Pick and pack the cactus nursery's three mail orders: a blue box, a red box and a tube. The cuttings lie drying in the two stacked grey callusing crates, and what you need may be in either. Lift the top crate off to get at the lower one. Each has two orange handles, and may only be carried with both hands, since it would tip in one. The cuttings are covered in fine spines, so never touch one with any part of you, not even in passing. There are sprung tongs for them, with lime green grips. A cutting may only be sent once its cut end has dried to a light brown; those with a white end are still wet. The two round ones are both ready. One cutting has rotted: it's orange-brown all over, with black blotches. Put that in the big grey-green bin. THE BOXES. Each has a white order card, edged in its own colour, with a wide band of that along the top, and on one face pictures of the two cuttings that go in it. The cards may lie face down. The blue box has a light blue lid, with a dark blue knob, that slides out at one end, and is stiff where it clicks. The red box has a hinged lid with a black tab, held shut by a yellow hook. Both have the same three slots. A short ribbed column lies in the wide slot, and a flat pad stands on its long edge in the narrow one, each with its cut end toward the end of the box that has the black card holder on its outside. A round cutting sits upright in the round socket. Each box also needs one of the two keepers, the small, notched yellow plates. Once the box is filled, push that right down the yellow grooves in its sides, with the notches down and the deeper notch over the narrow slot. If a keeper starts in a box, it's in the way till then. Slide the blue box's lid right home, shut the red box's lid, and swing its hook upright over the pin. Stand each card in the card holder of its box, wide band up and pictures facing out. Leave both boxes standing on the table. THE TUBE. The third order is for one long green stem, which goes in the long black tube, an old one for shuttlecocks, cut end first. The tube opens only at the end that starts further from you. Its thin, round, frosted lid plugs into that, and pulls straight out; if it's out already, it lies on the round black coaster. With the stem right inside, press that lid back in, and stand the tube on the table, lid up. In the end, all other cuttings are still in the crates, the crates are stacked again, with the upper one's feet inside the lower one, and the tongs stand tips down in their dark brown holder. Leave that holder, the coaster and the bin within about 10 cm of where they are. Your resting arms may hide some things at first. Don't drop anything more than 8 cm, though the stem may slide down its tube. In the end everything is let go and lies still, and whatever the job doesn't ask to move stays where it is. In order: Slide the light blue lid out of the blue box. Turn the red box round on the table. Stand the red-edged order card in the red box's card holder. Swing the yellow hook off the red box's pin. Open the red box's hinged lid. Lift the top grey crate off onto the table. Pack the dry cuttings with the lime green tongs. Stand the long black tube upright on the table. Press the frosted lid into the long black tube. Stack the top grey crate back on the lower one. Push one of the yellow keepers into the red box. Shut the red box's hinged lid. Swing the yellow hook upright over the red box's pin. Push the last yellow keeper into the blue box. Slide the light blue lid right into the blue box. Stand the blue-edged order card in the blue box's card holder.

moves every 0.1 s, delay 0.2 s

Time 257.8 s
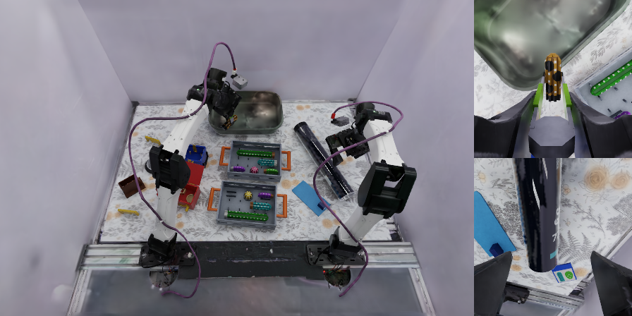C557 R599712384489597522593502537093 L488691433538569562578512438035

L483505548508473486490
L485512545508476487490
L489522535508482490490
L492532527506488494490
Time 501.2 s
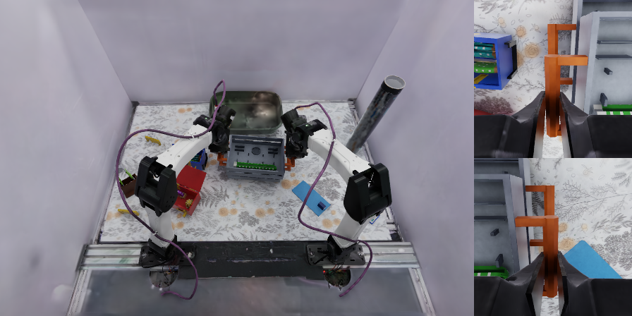C557 R550713390506589545600498491015 L479712396501589546600503491015

R497493517505499502490 L505495519504501498490
R498492518505499501490 L505495521504501498490
R498491517505499501490 L505494519505501498490
R497489515506499501490 L504492517505502498490
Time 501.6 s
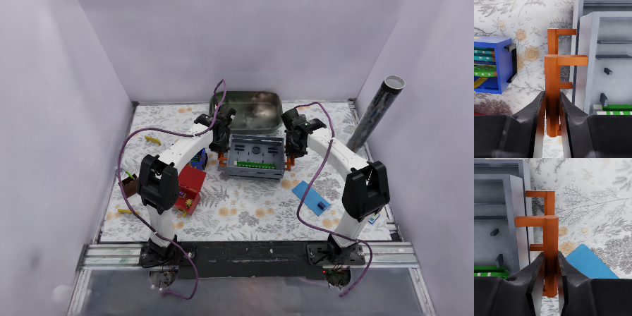C557 R551715391505590544600499491015 L479714397501589545600504491015

R496486513506499501490 L503490515505501498490
R496486512506500501490 L504489514505502497490
R496486512506500501490 L503489515505502497490
R496486512506500501490 L504489515505502498490
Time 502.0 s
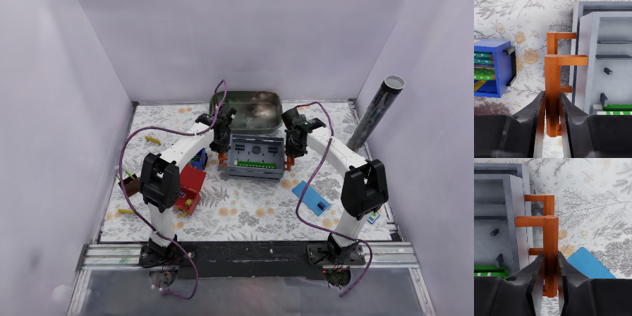C557 R551716392505590544600499491015 L479715398501589545600504491015

R497487511506500501490 L504490513505501498490
R498490508505500501490 L504493509504501498490
R498494504503499501490 L504498505
R497496502 L504499502
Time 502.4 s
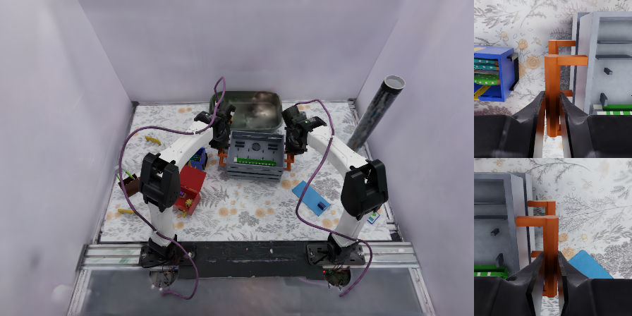C557 R551713395505588547600499491015 L479712401501588548599504491015

R497497501 L504499501
R497497500 L503500500
R498497500 L503500500
R498497500 L503500500
